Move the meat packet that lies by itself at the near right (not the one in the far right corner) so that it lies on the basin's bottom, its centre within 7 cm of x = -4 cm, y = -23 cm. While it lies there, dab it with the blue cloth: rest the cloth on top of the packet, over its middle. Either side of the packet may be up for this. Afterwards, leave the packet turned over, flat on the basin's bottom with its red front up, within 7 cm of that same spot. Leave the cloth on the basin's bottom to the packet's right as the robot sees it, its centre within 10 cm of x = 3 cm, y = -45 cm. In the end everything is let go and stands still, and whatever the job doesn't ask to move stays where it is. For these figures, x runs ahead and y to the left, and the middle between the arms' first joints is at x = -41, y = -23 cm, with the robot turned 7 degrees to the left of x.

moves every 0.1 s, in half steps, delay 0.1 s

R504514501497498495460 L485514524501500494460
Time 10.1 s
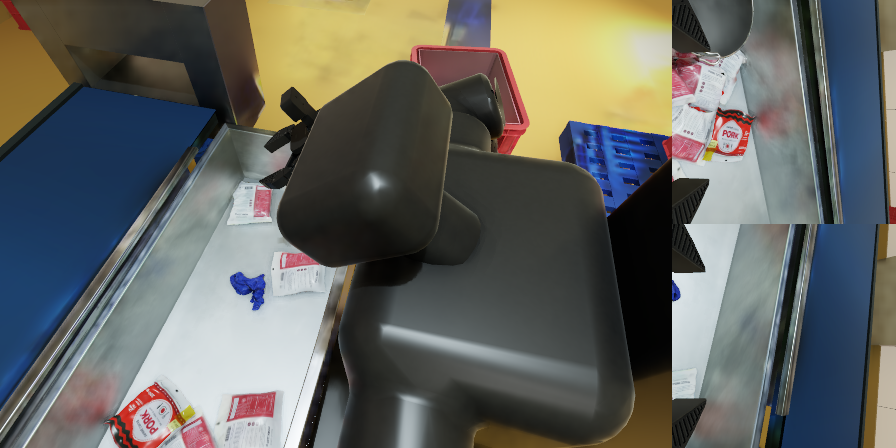C555 R448656399418558499498499600108e569643363 L434660227430558541549498587108e563617201

R508526500492496490460 L471526545501498487460
R509530504491496488460 L462522563503500487460e428544450
R505516505494498493473 L474512542503500493460e450518458
R505518503494498493488 L480516541502502491460
R509526502492496490495e502488536 L480530551503498485460
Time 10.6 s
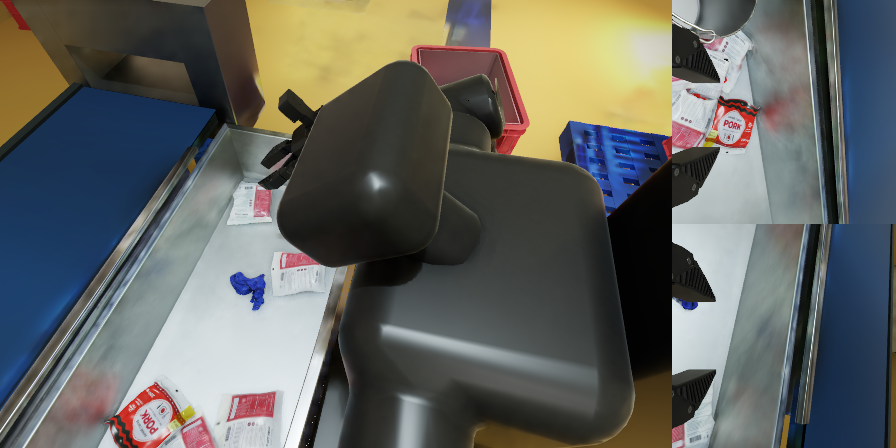C555 R450662399423564493495505600064e568643367 L428666237435564541547492588055e552624194

R509530504491496488500e501486543 L471526564503498487460
R508518510498498492500 L479512543503500493466
R507520505496498493500 L485512544502500491479e445534502
R509526502492496490500 L487526554501498485493e433544512
R511532502491496488500 L484528567503500485500
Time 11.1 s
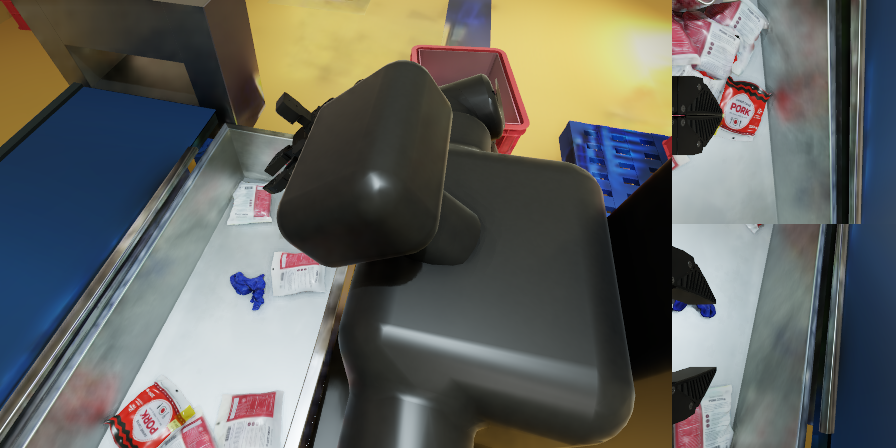C555 R453668399429569486493512599061e567641374 L425672249442571540544485589000e537636195

R504518501494498493500 L487514546503500493500
R504520499494496491500 L492514547505500493500
R506526501492496490500 L500528555503498487500e453534537
R509530502491496488500 L499528572505498485500e443538551
R504520499494498491500e497488525 L497518544502500489500
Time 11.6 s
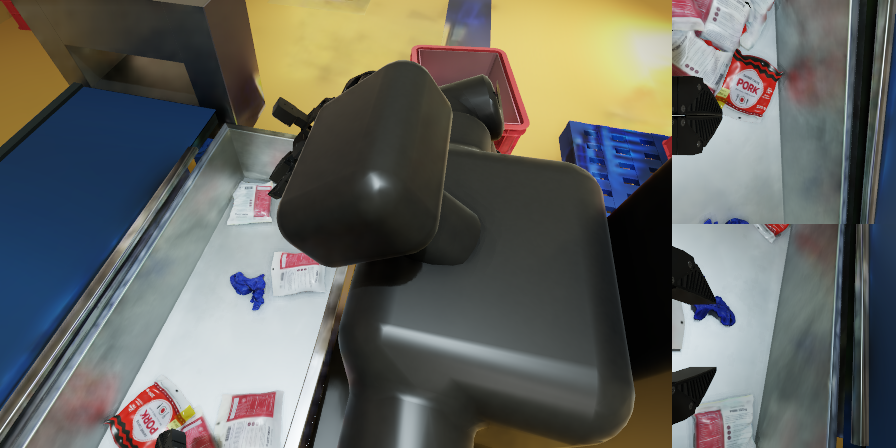C555 R455675400437575479491520598061e565639380 L423679262450576541541479589000e524647204

R502518502494496493500 L500514547502500491500
R509526504494496489500 L506524556501496487500e473522547
R511534502491496488500 L514526575505498485500e470516539
R504520499494496493500 L507520541502500489500
R504520501494498493500 L512518547504500491500
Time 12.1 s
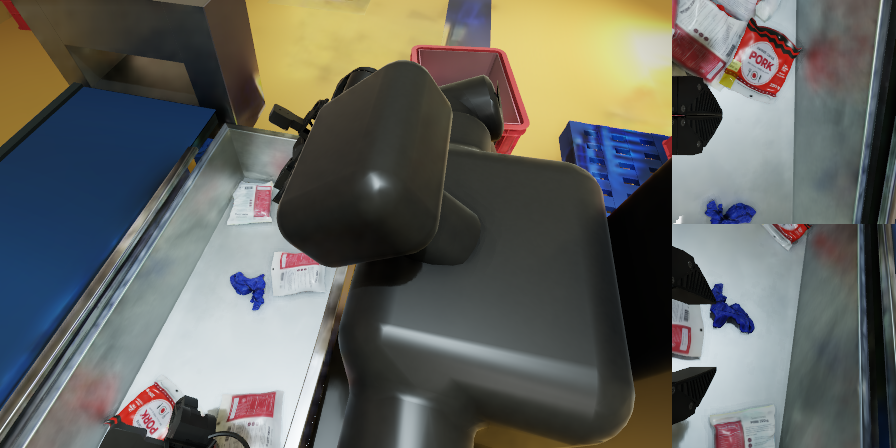C555 R457681400444578473490527596061e563637386 L425685275458581541537474589000e516652215

R506524499492496490500 L516524554503498487500e490508531
R508532500491496488500 L525528570503500485500e488508531
R502518502494496493500 L513518542500500492500
R504520499494496491500e491486524 L520514547504500489500
R504526499492496490500 L525522552501498487500e495502507
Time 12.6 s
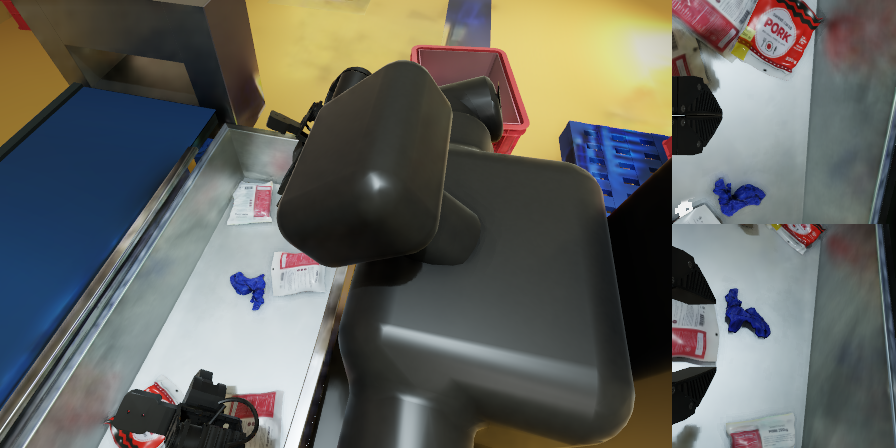C555 R459687399452581466490534594061e561635391 L429690287465584542533469589000e514654222

R507532503491496488500 L533526567503498487500e496500499
R504520501494498493500 L525520540500500492500
R502518502494496493500 L527518541502500489500
R504526499492496490500 L529522551501498487500e493502504
R504532501491496488500 L537524566503500487500e490500500
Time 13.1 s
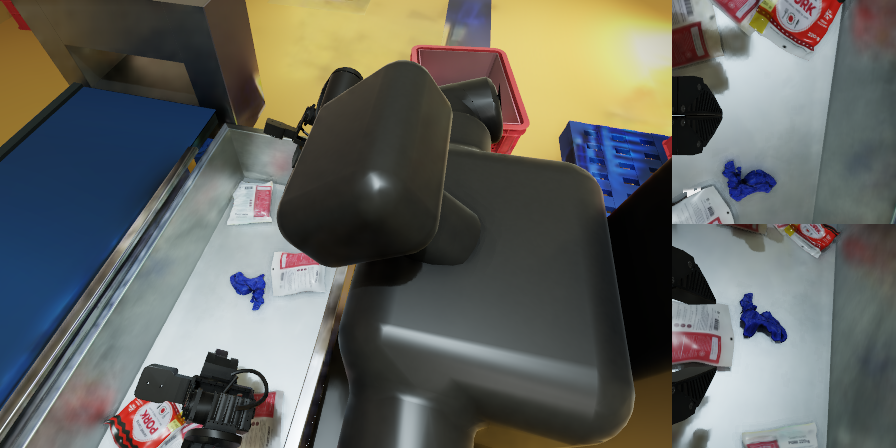C555 R460694399460582459491541591061e557632396 L435695299472586543527465589000e513655226

R502520498494496493500e489484523 L527518539500502492500
R502520500496496493500e487482525 L525518540500500492500
R507528503494496489500 L527524551502498489500e489502504
R506532501491496488500 L538528563503500485500e484502503
R502518500494498493500 L524520536500502492500
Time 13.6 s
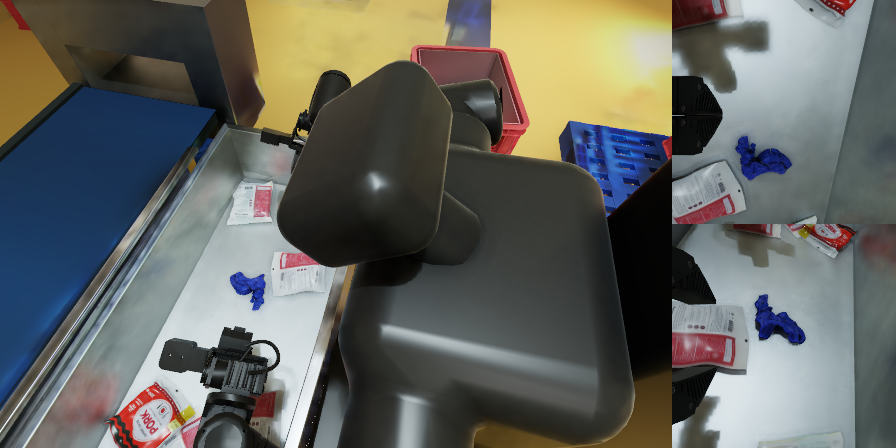C555 R462701399469582452492548588061e552629402 L442701312480588544523460589000e512655227

R502520500494498493500 L523518540500500492500
R503528497492496490500 L527526549502498489500e486502509
R504532499491494488500e464482524 L538530561503498487500e481502506
R500520500496496493500e476484520 L524522536500500492500
R500520502496498493500 L524522538500502492500
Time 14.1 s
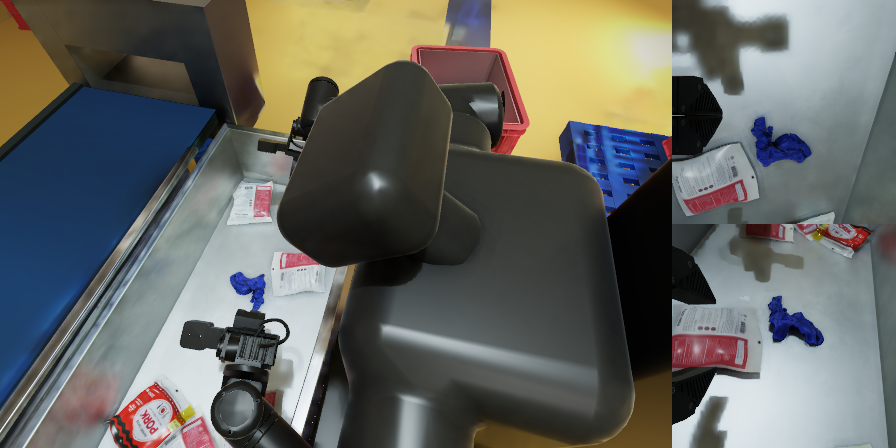C555 R464708398478581446494554584061e546626405 L449707324487589545518458589000e509656229

R502528498492496490500 L527528548502498489500e483502514
R502534500491496488500 L537534558501498487500e479500515
R498522502496498493500 L524524534501502494500
R498522500496496493500 L524524536501502494500
R500528498492496491500 L526534544500498490500
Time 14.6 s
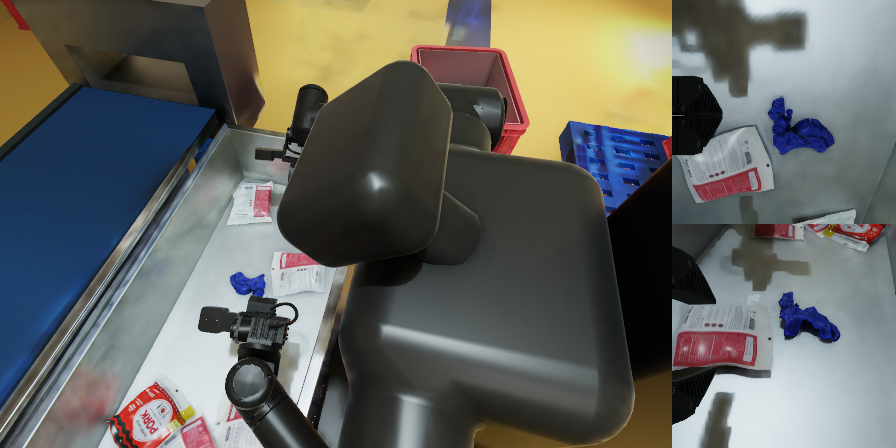C555 R465715397486579441496559580061e538625407 L455713334494589546514456588000e506656233

R502532498492496490500 L534538552501498487500e475500518
R500522498496498493500 L521528532502500491500e465498497
R495518497497498495500 L515526521499502496500
R497518497495498495500 L515526521499500496500
R497516495495498495500 L518522525e476498503
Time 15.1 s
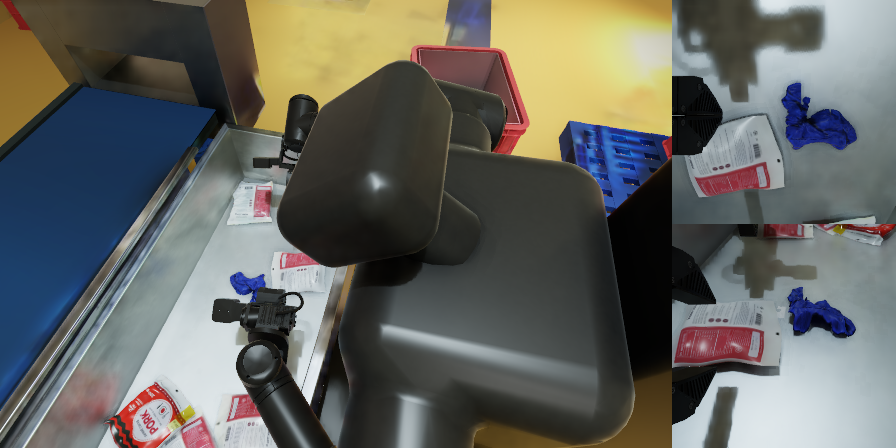C555 R465721397493577436499564577061e529626407 L461721343500589546510454588000e501656237

R497514497497498495500 L512520518501500496500e469498496
R496510499 L509518512
R496508499498498498500 L506514509
R498506498 L506510509500500498500
R498506498500498498500 L504506509e472496494
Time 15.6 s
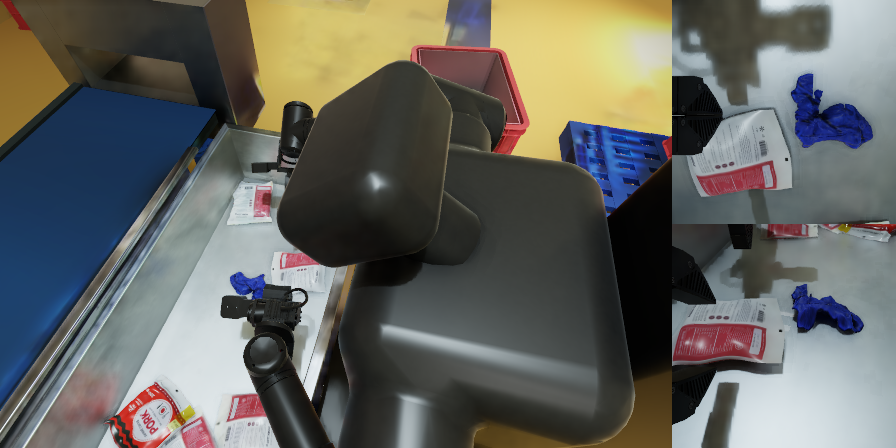C555 R466724396497575434500566575061e524626405 L464725347502588547509453588000e498655238

R498506498 L504506509e467496491
R495504497498500498500 L503510505500500500500
R497504497 L508508507
R496504499 L505506505
L503502505e481496498
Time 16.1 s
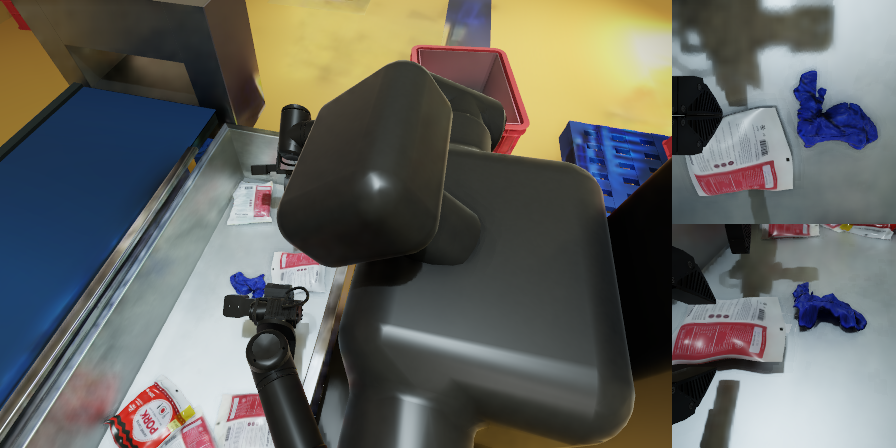C555 R466725396499574433501567574061e522627404 L464727349503588547507453588000e494655237

Le480496494
hold
hold
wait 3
R503524487500496500500 L507528503500504498500
R507548476502494500500 L512554508500510498500
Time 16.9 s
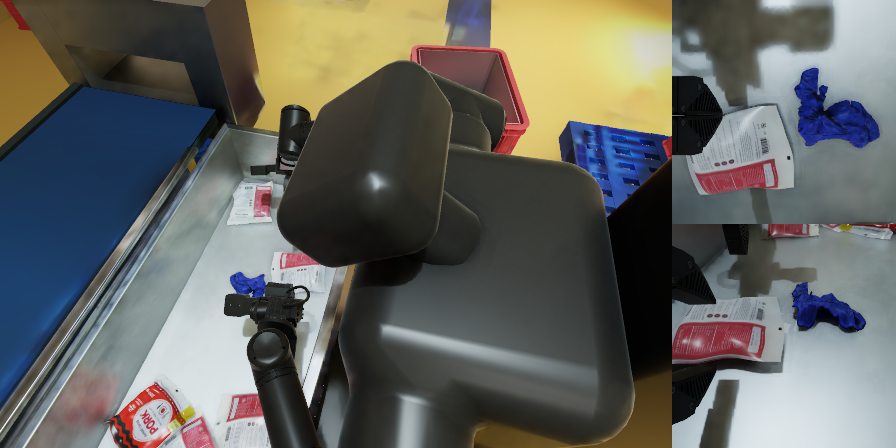C555 R465726396499575433500567575061e521627404 L465728349504588548507452588000e492654238

R509560465502494498500 L514568507498512500500
R508560470 L512566508498510500500
R504540471496498499500 L508552507498506498500
R504522471492498500500 L502538508e476492522
R499508457490500500500 L497518507e477492509
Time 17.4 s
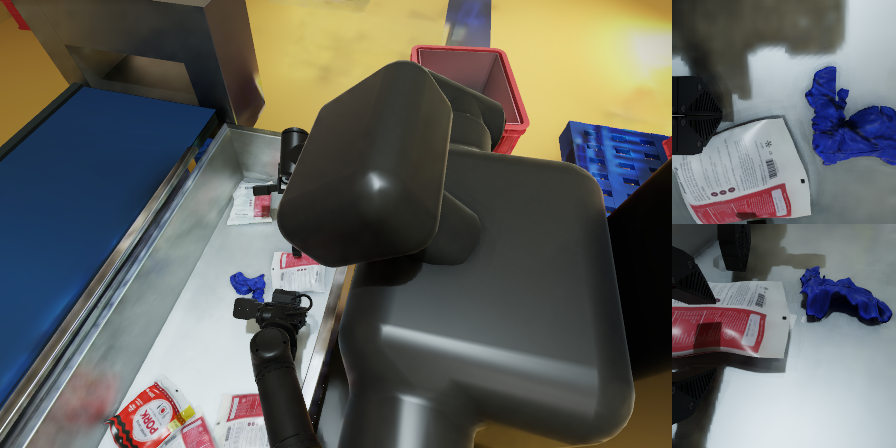C555 R467738388502574432498568574061e516632397 L468742351508588547512452587000e488653244

R501502449489500498500 L498506500
R503502458491500498500
R505494466489500498500
R505486468487500499500
R505488476490502500500 Le485496495
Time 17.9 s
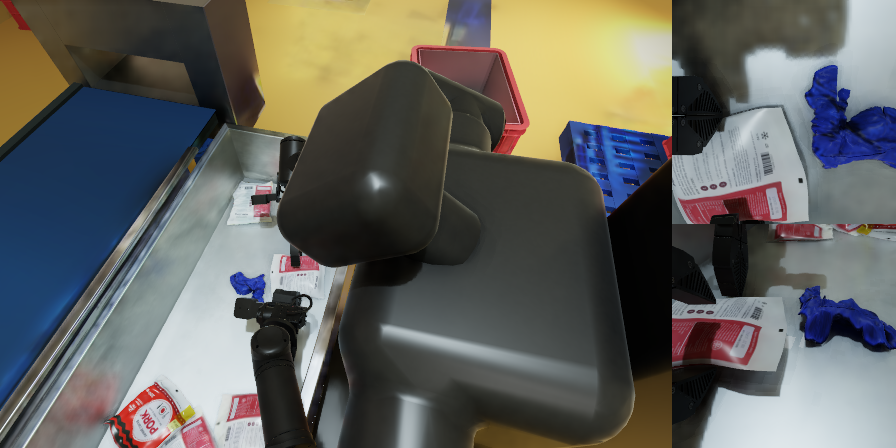C555 R467738379502568427497574568061e515634395 L468744352508588546513453587000e486652245

R504492479494502499500 Le480494494
R504492481494500499500
R502492481494500499500 L502498502
R503494483 L502498502
R503494483494500499500
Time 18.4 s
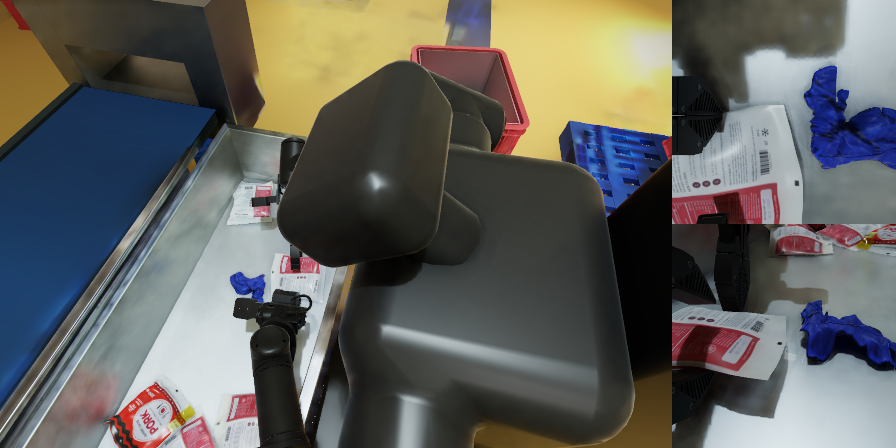C555 R467736375502564424498577564061e516634395 L467744352508588546513453587000e484652244

R501492484494500499500
R501494484 Le483494497
R498492482496500501500 Le481494498
R499496488
R503498493
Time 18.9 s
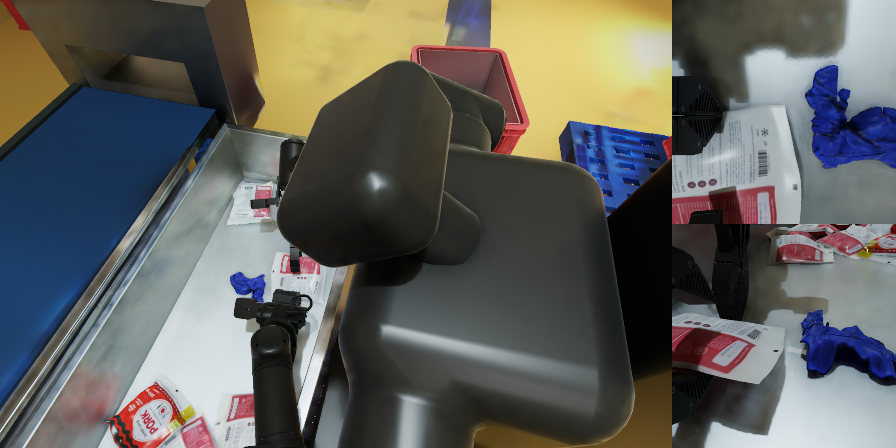C555 R467735372503562422497578562061e517635395 L468744352508588546513453587000e482651244

R501498496
R501498496
R501498496
R501498496
hold
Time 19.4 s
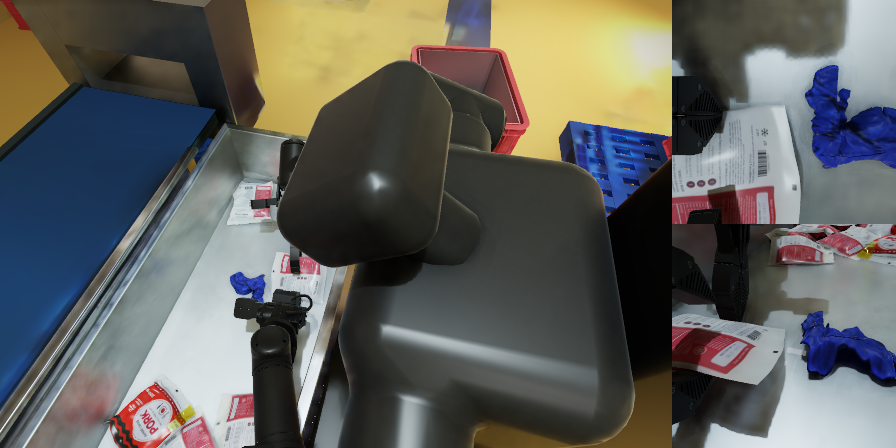C555 R467735371503562422498578562061e517635395 L468744352508588546513453587000e481651244

hold
hold
hold
R500500500500500500460
R500500500500500500460
R500500500498500500460
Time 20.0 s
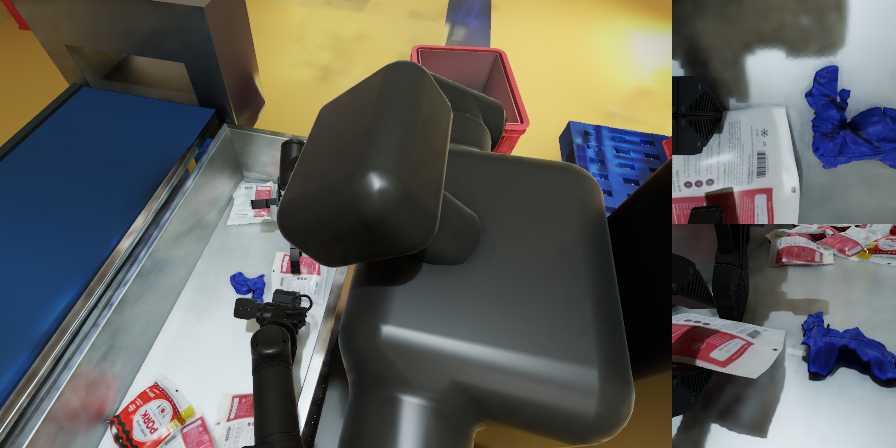C555 R467735372503562422498578562044e517635395 L468744352508588546513453587000e481651244

R501498494498500500466
R500500492498500500473
R500500492498500500474
R501500494498500498475
R501500494498500498475
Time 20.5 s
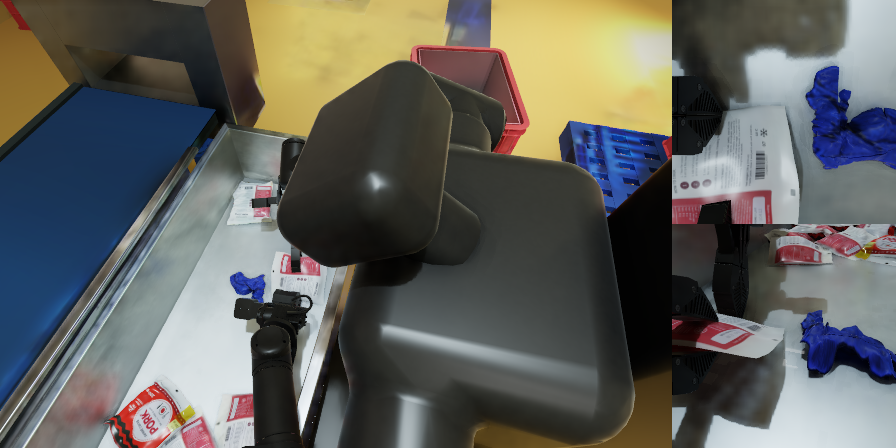C555 R467734372502562421498579562026e518634395 L468744352508588546513453587000e481651244

R501500494
R501502494
R501492494
R501482494
R501486494
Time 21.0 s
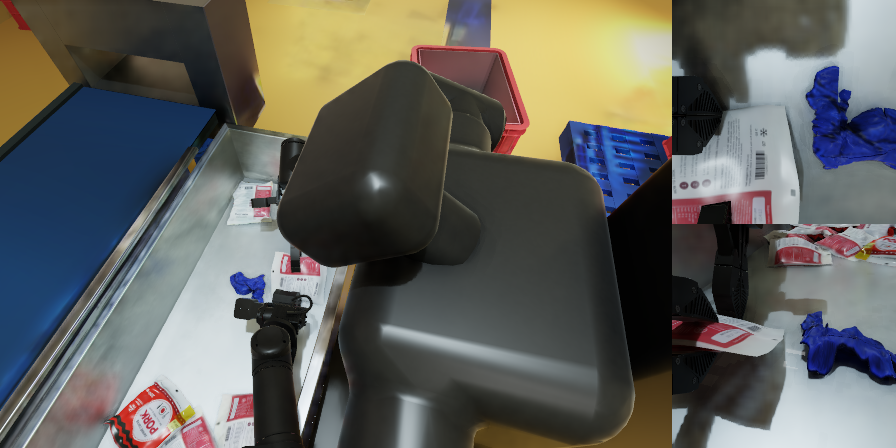C555 R467733372502562421499579562025e517634395 L468744352508588546513453587000e481651244

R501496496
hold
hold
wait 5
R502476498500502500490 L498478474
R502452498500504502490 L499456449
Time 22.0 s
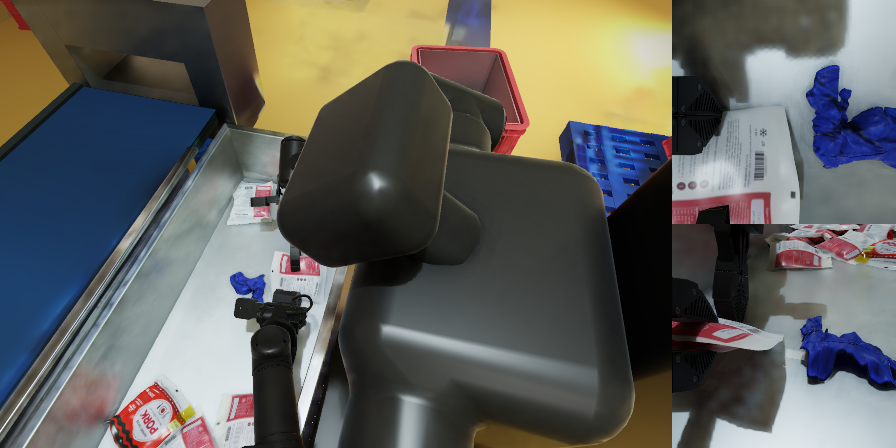C555 R467732371502561421499579561023e520634396 L468743351508588546513453587000e481651242

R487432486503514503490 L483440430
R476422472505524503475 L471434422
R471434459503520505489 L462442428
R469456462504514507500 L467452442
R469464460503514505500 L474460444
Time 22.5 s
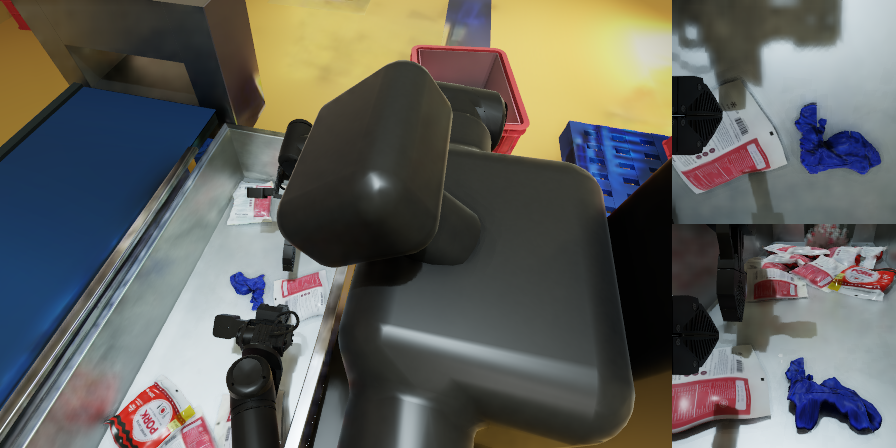C555 R463716362490561422505579561000e532636396 L462728335508588547513452587000e479649223

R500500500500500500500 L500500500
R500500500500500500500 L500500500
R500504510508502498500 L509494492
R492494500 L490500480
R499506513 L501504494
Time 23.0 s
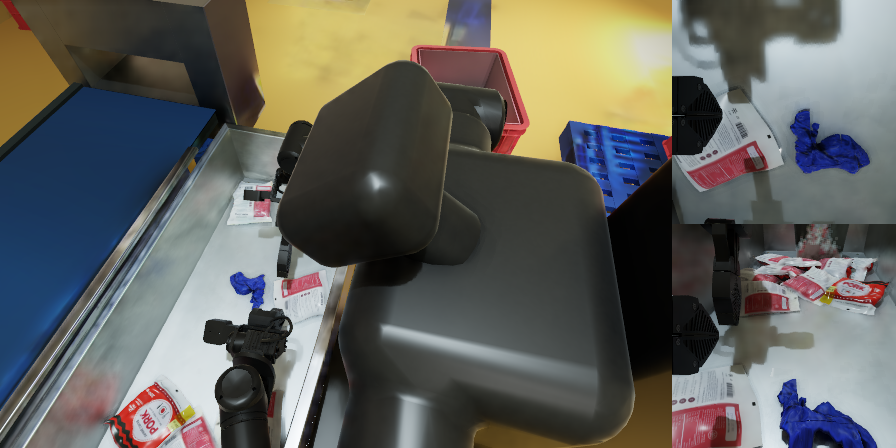C555 R461712356487560421506580560000e533639393 L460725332508588547513452587000e477648219

R499506513 L501504494
R499504513 L501504494
R502518530506490499540 L515508493502516498500
R508532547510478498540 L529512492505532497500
R512536555512472497540 L526514488506536499500
R511536553510472498534 L526512488506536499500
R510534549510474498523 L525512491504534499500
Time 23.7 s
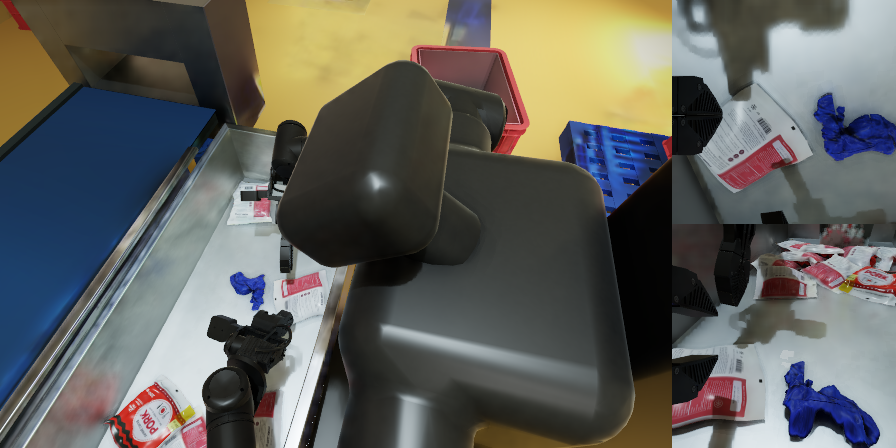C555 R463718364499563422497578563042e527634398 L466726331520585548530448580000e472645220

R507528543508478498513 L517510492502528502500
R506520536506482499505 L516506497504524499500
R503512524506490499500 L507506496502514500500
R500510518504492499500 L503506497500510500500
R500510520504492499500 L510504498502512500500
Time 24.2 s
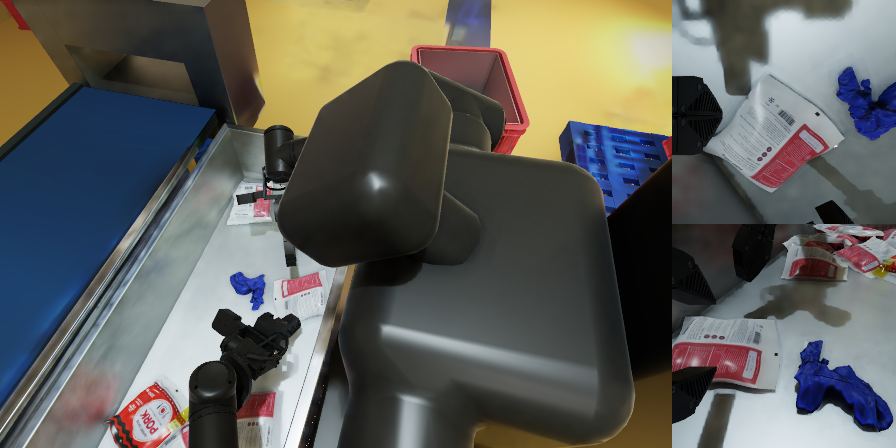C555 R465723371512566426488575565060e518630401 L471728329531584545545445570000e466643223

R500510518504492499500 L508504498502512500500e498500511
R499508515504494499500 L506504499500508500500e500502510
R499508513502494502500 L506500501502506500500
R498506511502494502500 L506502499502508500500
R499506513502494500500 L503504497500508500500
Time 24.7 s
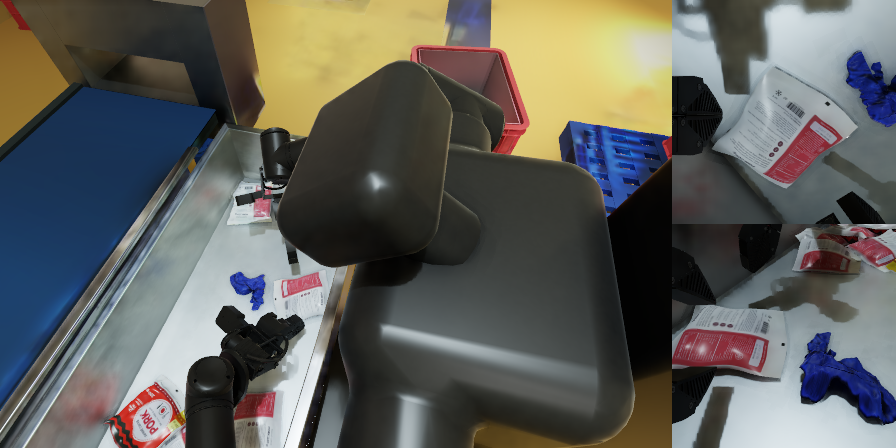C555 R466725375517567428485574565060e515629400 L473728329535583544551444565000e465642225

R498506511502494500500 L504502499500506500500
R498506509 L504502499
R497502505
R497500505
R497500505
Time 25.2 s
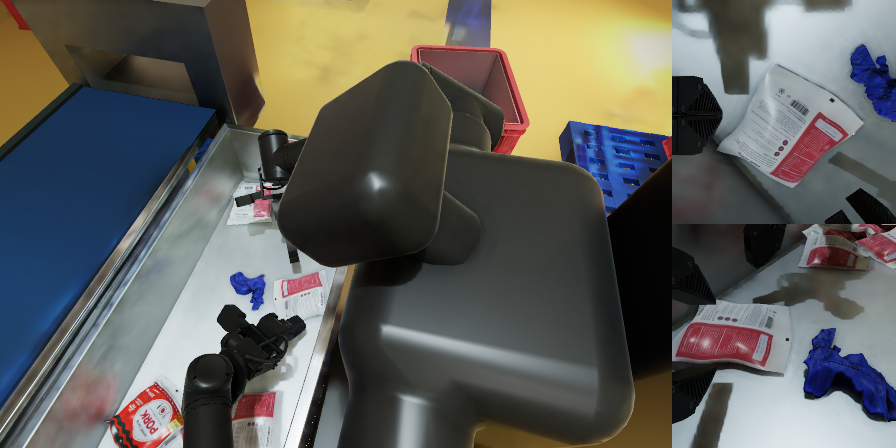C555 R466727376519568429483574566060e513629400 L474729329536583543553444564000e464642227

R497500505
hold
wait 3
R503522487 L508522509500502500500
R504542472 L514546517
R509554463498498500500 L518556519500502500500
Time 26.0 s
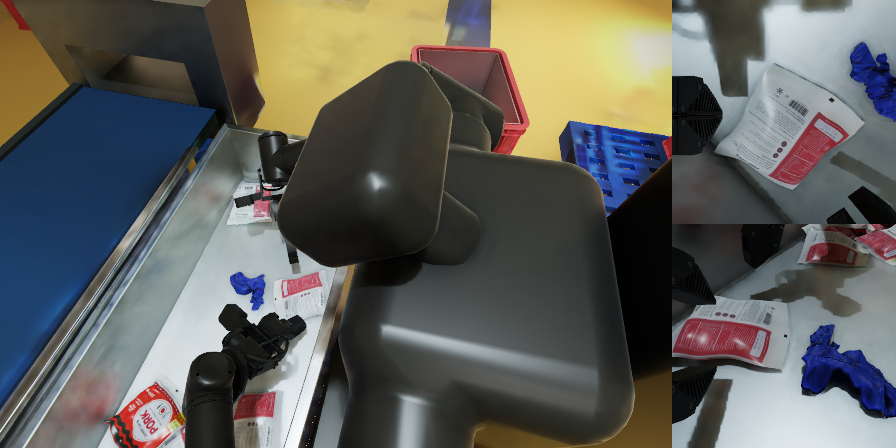C555 R466729375519568429482573566060e512630398 L474732330537583543554444563000e465642229

R511554465 L517558515
R510534479 L512536508
R510520479 L505526505
R511518475 L497526507
R513512465496500499500 L499518504
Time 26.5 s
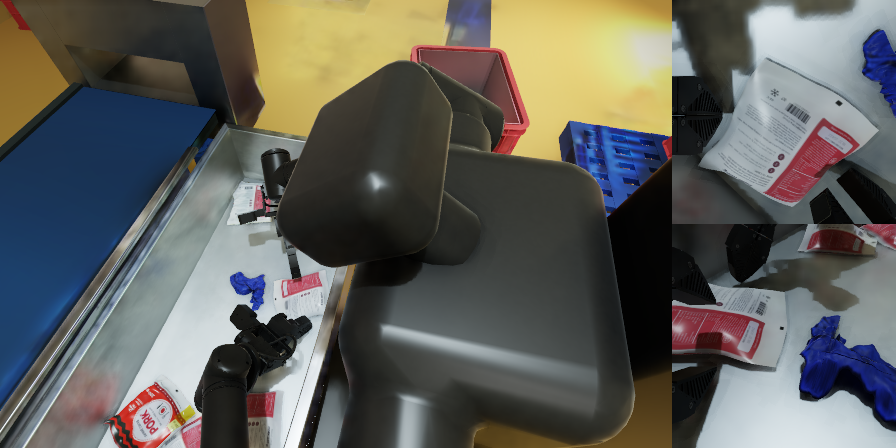C555 R467738369519568429481573566060e510634392 L477742334537583543554444562000e466644236

R511506467 L498506500
R509502474
R510500478
R509500484
R509498486
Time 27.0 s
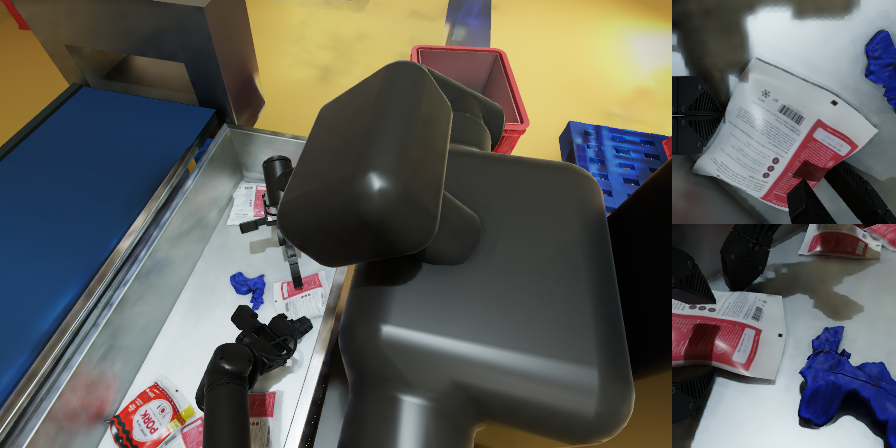C555 R469739363519567429481574565061e512635391 L477743334537583542554444562000e467644238

R509496484495502497500
R508494482493502497500
R510494479493500497500
R510492478493500497500
R512494479493500497500
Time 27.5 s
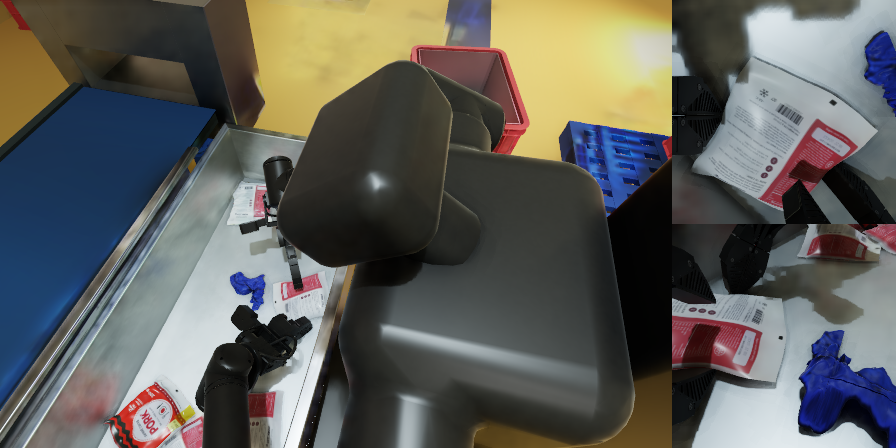C555 R469739362519567428481574564062e513636392 L477744333537583542554444563000e467644238

R512496481495500497500
R510496481495500497500
R509496484495502497500
R509498484495502497500
R511498483495500497500
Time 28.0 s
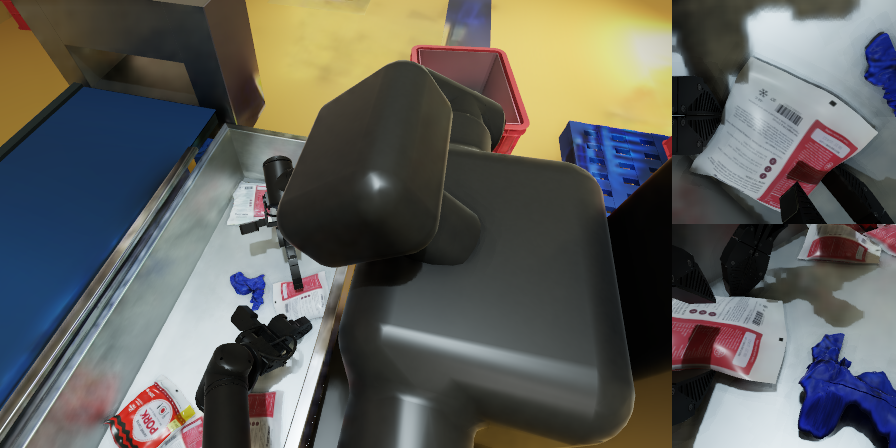C555 R469738361519567428481574564062e513636392 L477744333537583542554444563000e467644238

R509498484495500497500
R509498484495500497500
R508496482493500497500
R506496482493500497500
R506496482
R506498482
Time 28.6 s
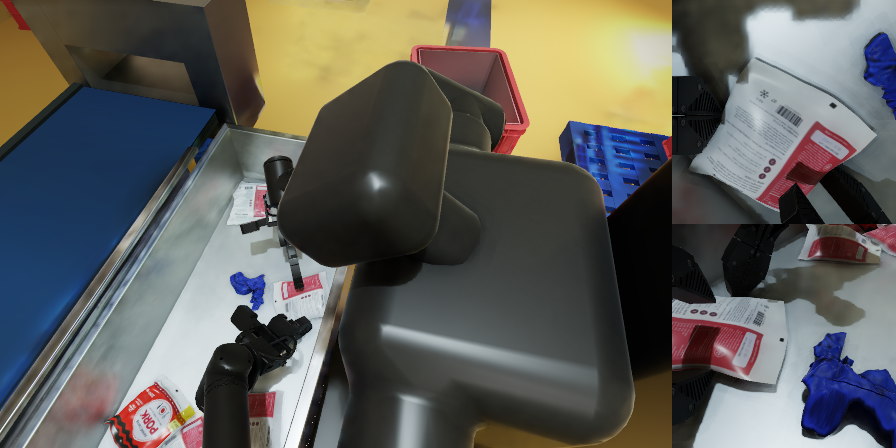C555 R469738361520566428482575564062e513635392 L477744333537583542554444563000e467644238

R506496482
R506496482
R505498505498504498500 L499500506
R506502529500508500500 L496500511
R503502532500506500500 L496500519
R499502525 L491504516
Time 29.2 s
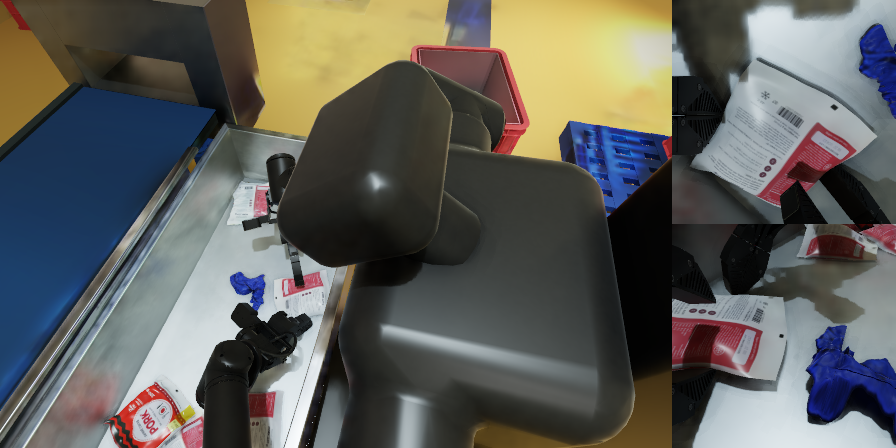C555 R470739365518566427484575564062e514635392 L477743336537582543554443562000e467644239

R496500511 L493486506
L497470495
R499498496 L498470490
L495490497
L497506505
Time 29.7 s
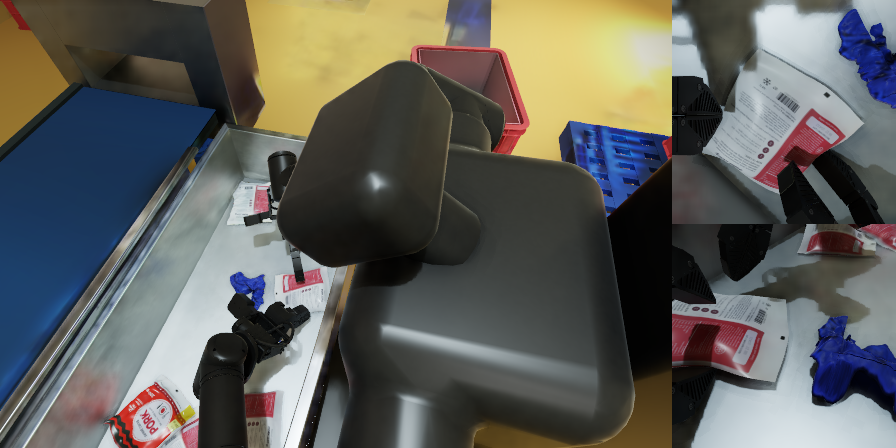C555 R470739367517566427484575564061e513635393 L476737340537582544554443562000e466643240

L495510505
L497518495
L499524488
L501524485
L499518486
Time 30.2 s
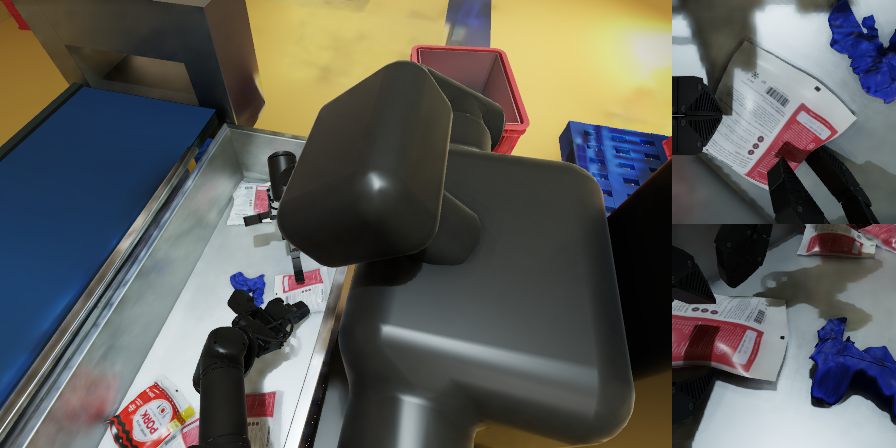C555 R470739367517566427484575564061e513635393 L475738342537582544554443562000e465643243

L499518486
L499520486
L501522485
L501518485
L501514485
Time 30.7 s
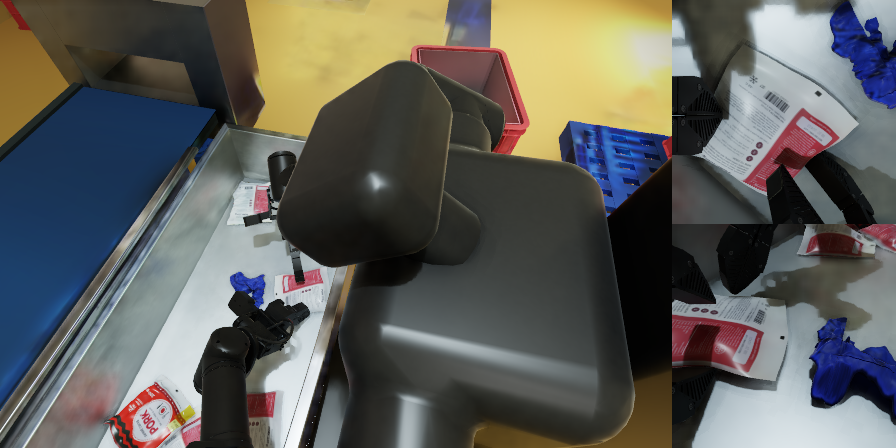C555 R470739367517566427484575564061e513635393 L475740342537582544554443562000e466643244

L499512486
L501512485
L501510487
L501510487
L499508488
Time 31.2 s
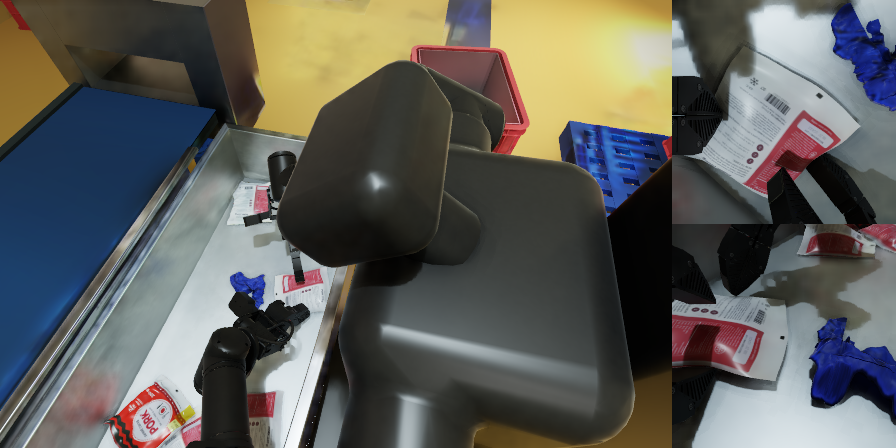C555 R470739367517566427484575564061e513635393 L475740342537582544554443562000e466643244

L500506490
L499504494
L500502498
hold
hold
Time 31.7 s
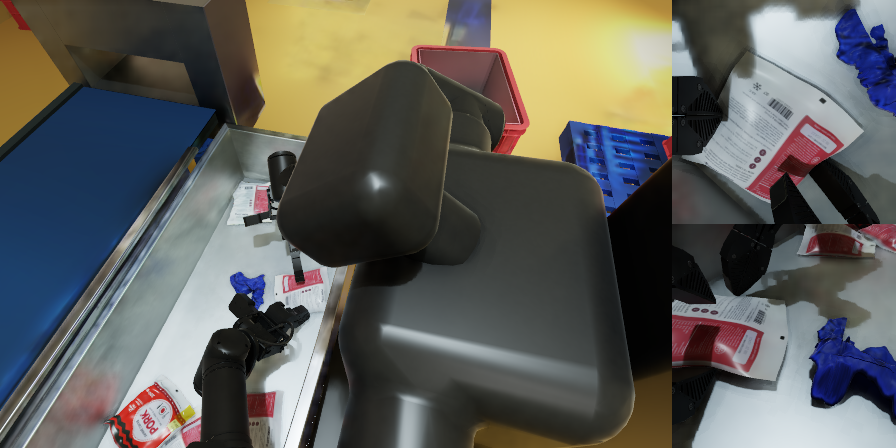C555 R470739367517566427484575564061e513635393 L475741340537583543554444562000e466643244

hold
R500502500500502500500 L500506502
R498504502500504500500 L500510502
R500504500 L500510502
R502504500 L500510500
R504504491 L498508498
R505502487 L497506497
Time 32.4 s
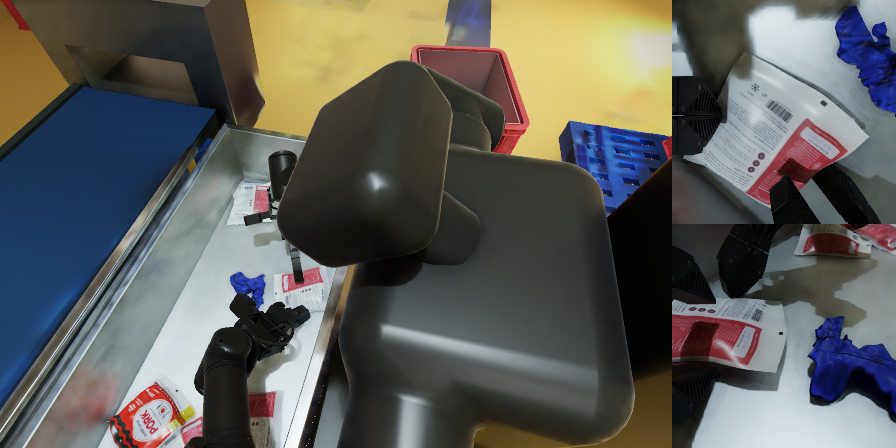C555 R469739367516566426485575564061e513635392 L475743341537582543554443562000e466643246

R507502486498500498500 L497504497
R505502493 L498504498
R503502493 L498504498
R502498491 L498504498
R504498489498500500500 L498504498
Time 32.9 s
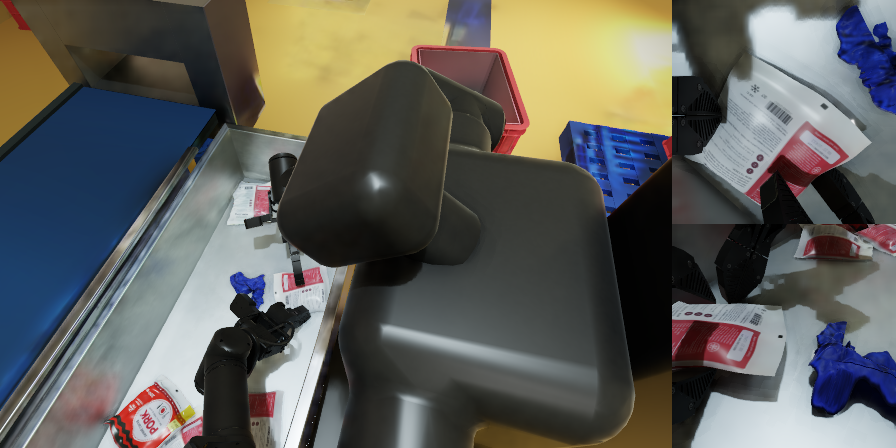C555 R470739364516565426486576564061e514635392 L475743341537582543554443562000e466643246

R506498489 L498504498
R504498491 L498502498
R505498493 L498502498
R503500495 L498502498
R503500495 L498502498
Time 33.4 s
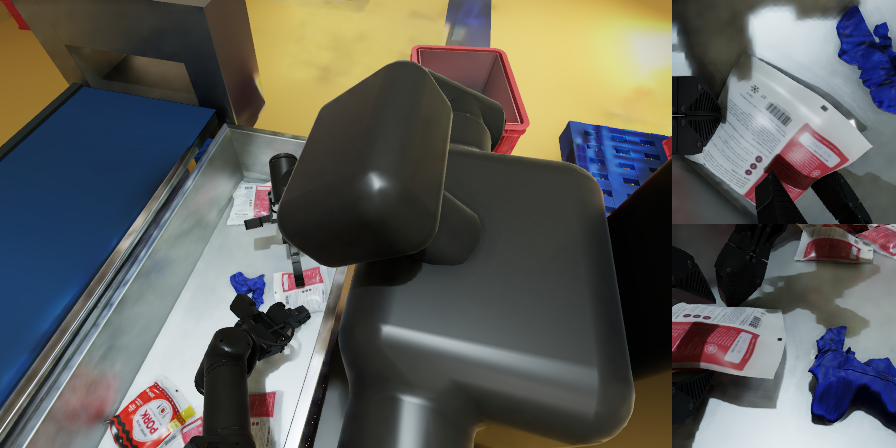C555 R470738363516565426485576563061e515636392 L475743341537582543554443562000e466643246

R503500495 L498502498
R503500495 L498502498
R501500496 L498502498
L498502498
L498502498
L498502498
L498502498
L498502498
L498502498
L498502498
R503492487496500499500 L498502498
R506484472493500497500 L498502498
R508482470494500499500 L498502498
R505488476 L496502499
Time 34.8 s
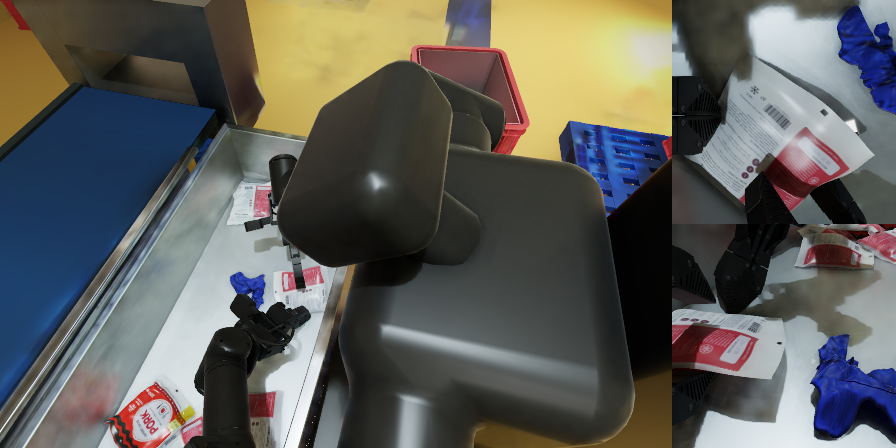C555 R471737360517563424486578562062e516636392 L476743341538582542554443562000e466643246

R504492481 L496504501
R503492483 L496504501
R503490485 L496504499
R503490485 L496504499
R501492487 L496504501
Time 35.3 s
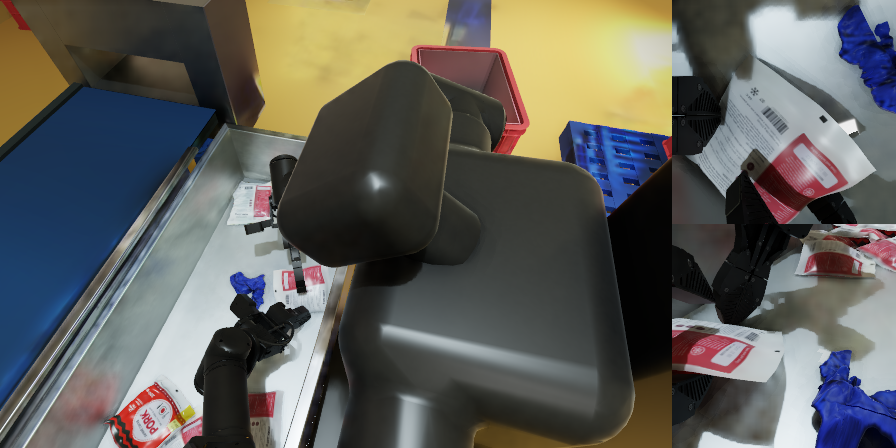C555 R472735356517563424486578561062e519636393 L476743341538582543554443562000e466643246

R500496492 L496504499
R499498494 L496504499
R499498496 L496504501
R499498496 L496504501
R499498496 L496504499
L496504499
L496504499
L496504499
L496504501
L496504499
L496504499
L496504499
L496504501
R498500500500500500460 L496504501
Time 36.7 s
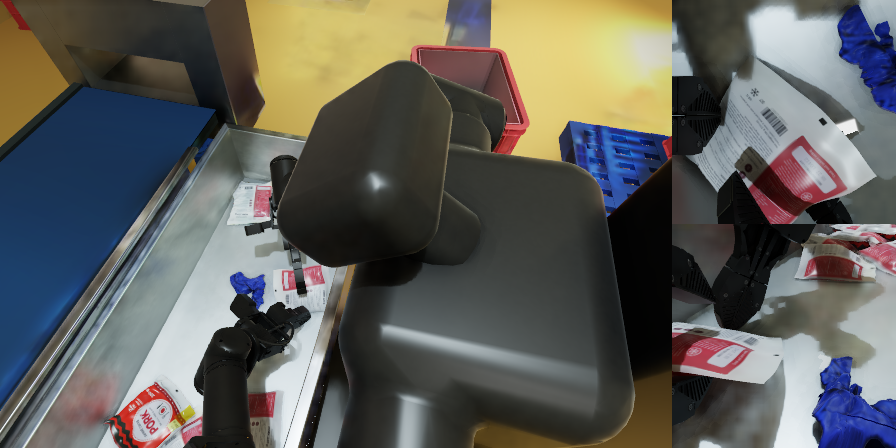C555 R472734355517562423486578560062e519636393 L476743341538582543554443562000e466643246

R498500500500500500460 L496504499
R500500500500500500460 L496504499
R500500500500500500464 L496504499
R499502504502500500474 L496504501
R500500502502500500475 L496504501
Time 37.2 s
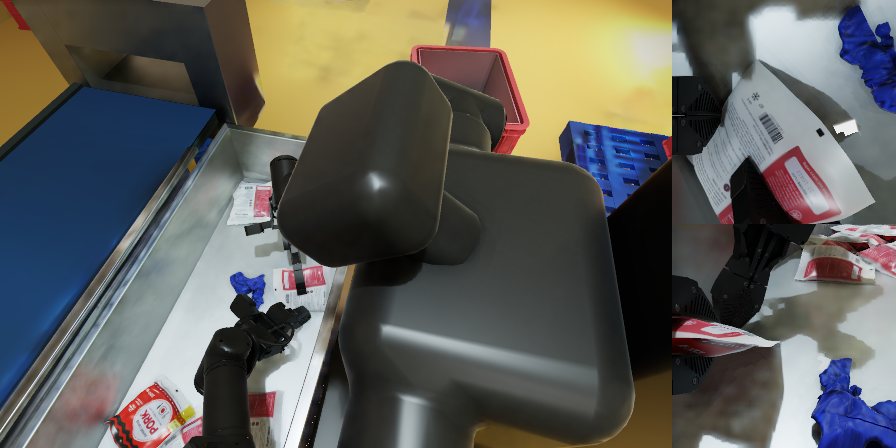C555 R472734355517562423486579560026e519636393 L476743341538582542554443562000e466643246

R500500502500500500476 L496502501
R500500502500500500476 L497502503
L497500503
L497500503
R500500502 L497500505
